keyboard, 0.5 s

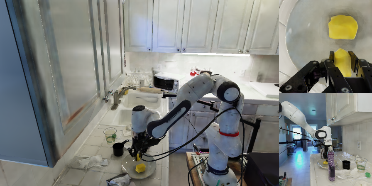R -8 758 840, -1 100 1, -89 0 -45, 26. Camera 820, 0 37 93, 100 0 0

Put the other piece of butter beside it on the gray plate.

> f17 x1
